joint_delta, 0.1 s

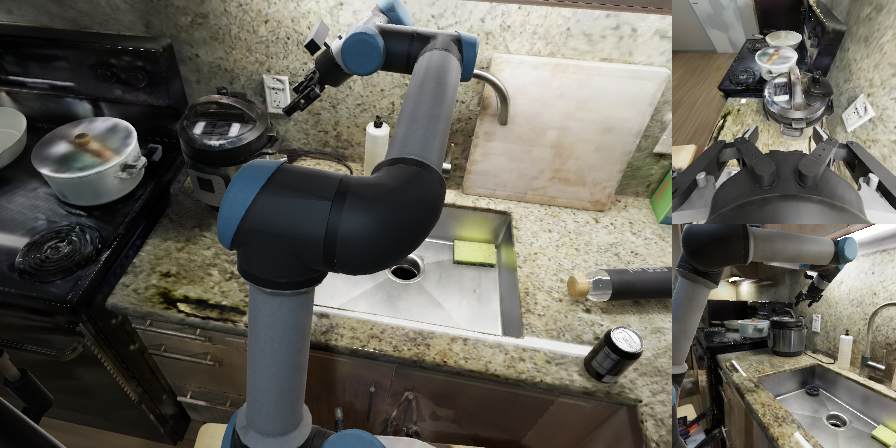R joints -185 -68 64 -78 -43 -99, 651 258 325, -3 74 -68, 100 2 -1, 85. Camera -195 -13 849, 68 14 -72, 20 -98 -1

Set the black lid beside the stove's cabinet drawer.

R575577404466512566501
